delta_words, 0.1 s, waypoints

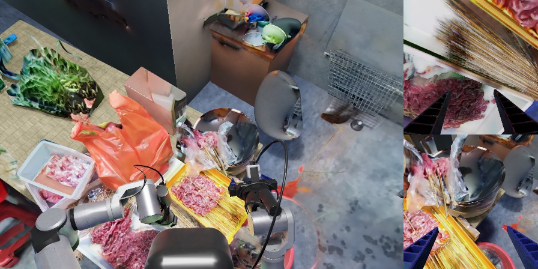R 160 1090 433, -14 62 78, 99 1 17, 103. L -158 1204 292, 6 100 3, 99 -5 -12, 68. Camera 1313, -1 87 49, 100 1 0

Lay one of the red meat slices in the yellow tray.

L left 44 down 20 near 39 tipnear 1 cw 12 tipleft 2 open 1
